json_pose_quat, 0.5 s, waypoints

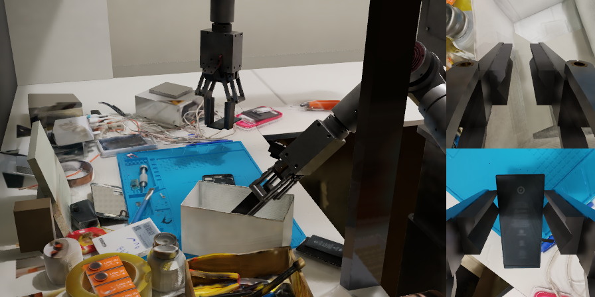R 443 -216 92, 5 5 -100, 70 -71 -1, 38. L 495 157 79, 68 -13 -73, -59 -68 -43, 15. Camera 717 917 561, -22 -88 -42, -97 24 0
{"right": {"position": [0.443, -0.216, 0.092], "rotation": [0.016, -0.925, -0.378, -0.031], "gripper": 0.038}, "left": {"position": [0.495, 0.157, 0.079], "rotation": [0.088, -0.843, 0.390, -0.360], "gripper": 0.015}}

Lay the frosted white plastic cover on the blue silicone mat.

{"right": {"position": [0.453, -0.325, 0.124], "rotation": [0.061, -0.900, -0.413, -0.123], "gripper": 0.032}, "left": {"gripper": 0.016}}
